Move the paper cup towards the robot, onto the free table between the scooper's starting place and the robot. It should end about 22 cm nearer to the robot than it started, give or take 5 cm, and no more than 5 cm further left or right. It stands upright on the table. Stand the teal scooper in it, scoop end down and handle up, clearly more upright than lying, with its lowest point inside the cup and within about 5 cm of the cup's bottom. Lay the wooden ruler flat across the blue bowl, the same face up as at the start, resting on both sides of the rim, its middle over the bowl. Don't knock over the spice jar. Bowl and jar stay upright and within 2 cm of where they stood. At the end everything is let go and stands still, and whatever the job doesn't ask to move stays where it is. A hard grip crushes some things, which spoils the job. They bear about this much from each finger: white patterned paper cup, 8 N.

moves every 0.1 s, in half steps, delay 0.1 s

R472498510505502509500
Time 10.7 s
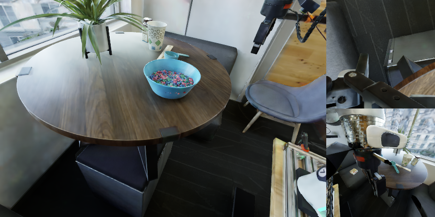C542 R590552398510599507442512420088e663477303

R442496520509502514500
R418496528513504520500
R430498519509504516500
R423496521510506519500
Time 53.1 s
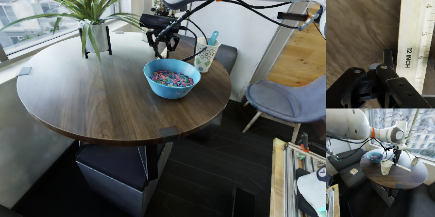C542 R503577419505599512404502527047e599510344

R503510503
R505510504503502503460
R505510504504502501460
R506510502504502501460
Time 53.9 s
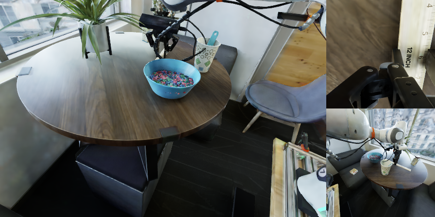C542 R502576419503599513404499527030e600510343

R513512499
R513512499
R511512500
R511512500
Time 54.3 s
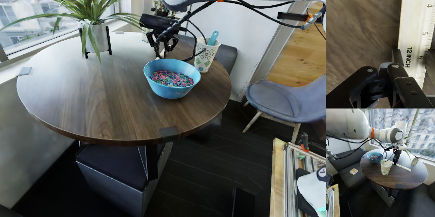C542 R502576419503599514404499527030e600509343

R512492498
R512472496
R516444493
R517418490
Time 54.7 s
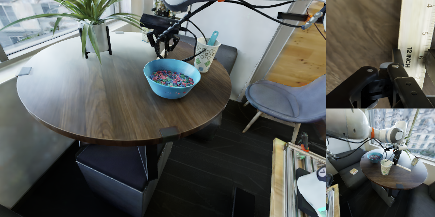C542 R503576419504599513404500528030e601508343

R511422489
R506438491
R500462494
R497480497
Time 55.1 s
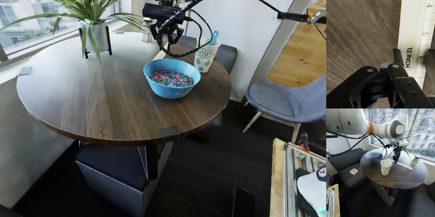C542 R505568419504599514404500529030e602507342

R495486496
R494488498
R494490500
R495496502
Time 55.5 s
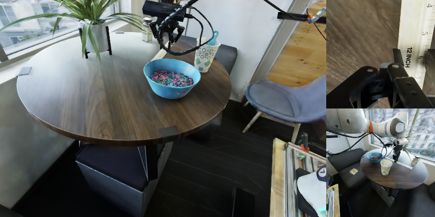C542 R505566418504599513404500528030e602507342

R496500505
R496504505
R497506503
R497504501
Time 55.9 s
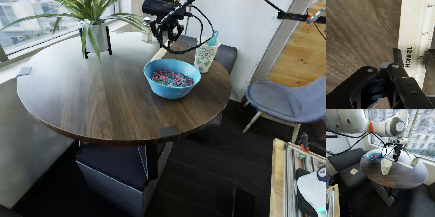C542 R505566418504599514404500528030e601507342

hold
hold
hold
hold
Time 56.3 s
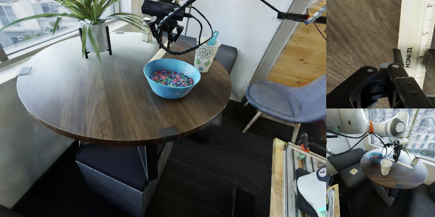C542 R504566418504599513404500528030e601508342

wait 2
R519480501500516500490
R535462503500532500490
R543446494500538500490
R544436481500538500490
R532434452499522502490
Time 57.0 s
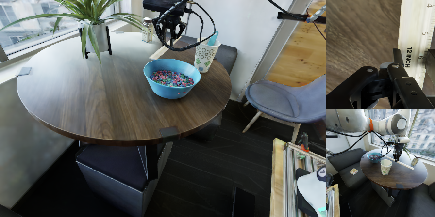C542 R509561419506599513408501540030e602506341

R520438428499508502490
R515458435
R511470423501492498490
R508478415501484498490
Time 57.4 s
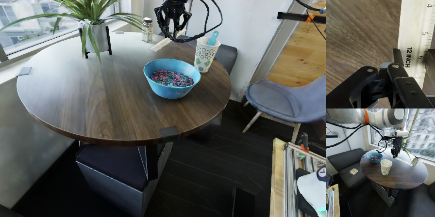C542 R509552411505599513409499541030e605501337

R505480405501476498490
R506478399501470498490
R506478397502468501490
R507480402504468501490
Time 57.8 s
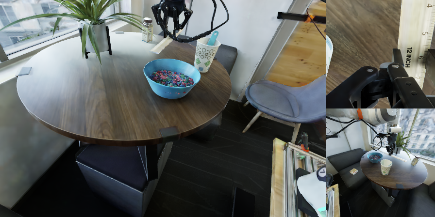C542 R507549397504599511404501529030e608496332

R511490403504472501490
R516498401506476500490
R518506406506480500490
R524516406506486500490
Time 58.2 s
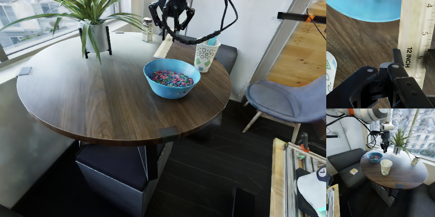C542 R506547383502599511401501517030e613491326

R530524409506490500490
R534530410508492501490
R534534414508496501490
R533534423508500501490
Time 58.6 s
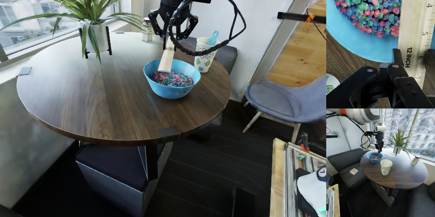C542 R507550370503599510401501511030e618487321

R530530436510502502490
R527524455509502504490
R521524468509502504490
R520524476509502504490
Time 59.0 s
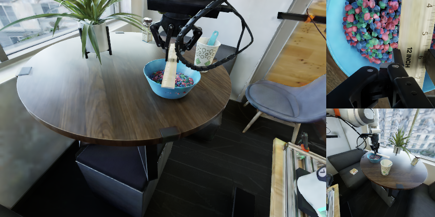C542 R509554362503599510401502510030e621484318

R517522479509502504490
R514520480509502504490
R512518485507502503490
R513518490507502503490
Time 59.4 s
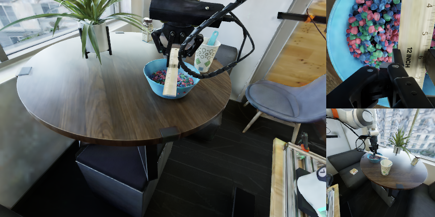C542 R510557359503599510401502510030e623484317

R511520494509502504490
R509520495509502504490
R510514496509502504490
R510508496507502503490
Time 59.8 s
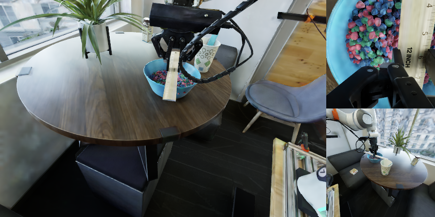C542 R510560359503599511401502510030e623484317

R509504495507502503490
R509502495507502503490
R509502495507502503490
R509502495507502503490
R509502493507502503490
